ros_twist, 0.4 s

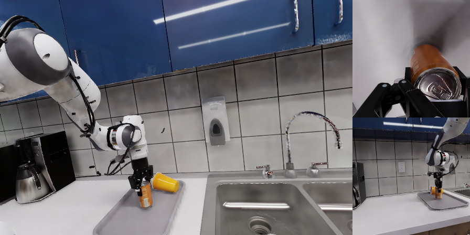R 612 27 79, -3 -1 -100, 96 -27 -2, 59. Camera -58 -344 469, 96 25 -11, 24 -96 -14

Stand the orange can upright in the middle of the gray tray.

twist: {linear: {x: 0.000, y: -0.001, z: -0.003}, angular: {x: 0.00, y: 0.00, z: 0.00}}
gripper: {position: 0.018}
